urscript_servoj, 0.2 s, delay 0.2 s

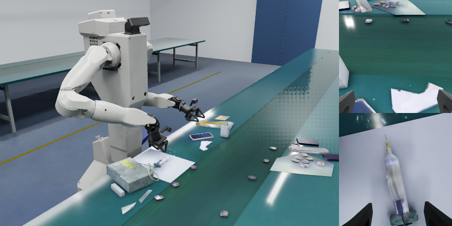R joints -48 -63 85 114 -31 -42 28, 423 -152 95, 7 38 -92, 98 -20 0, 55. L joints -30 3 4 -125 5 27 0, 445 263 162, 93 3 -38, 4 -100 0, 89. Camera 1376 -1436 904, -54 77 -34, 82 57 0
servoj([-0.8446, -1.0963, 1.4753, 1.9861, -0.5442, -0.7357, 0.4851]) # right
rq_move(100) # right
servoj([-0.5302, 0.0589, 0.0645, -2.1801, 0.0851, 0.4651, -0.0016]) # left
rq_move(3) # left

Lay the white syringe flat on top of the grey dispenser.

servoj([-0.9633, -1.0718, 1.6045, 1.9274, -0.3442, -0.6096, 0.6927]) # right
rq_move(98) # right
